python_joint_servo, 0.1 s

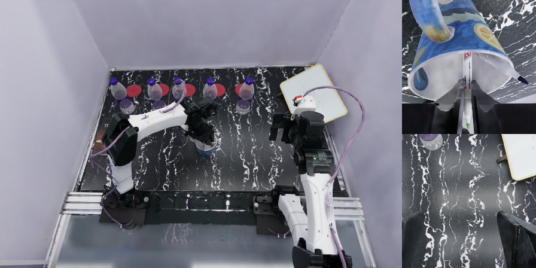R joints 1 37 51 -45 -1 1, 226 -298 248, 86 2 -51, 2 -100 0, 91. L joints -48 108 85 -58 3 -109, 232 -23 101, 8 -17 -98, 86 -49 16, 9. Camera -214 -38 958, 49 5 -87, 6 -100 -3
right.servo_j([0.019, 0.652, 0.884, -0.780, -0.016, 0.025])
right.gripper.move(0.091)
left.servo_j([-0.844, 1.879, 1.492, -1.017, 0.048, -1.911])
left.gripper.move(0.009)

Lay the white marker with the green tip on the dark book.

left.servo_j([-0.873, 1.861, 1.597, -1.129, 0.044, -1.929])
left.gripper.move(0.000)
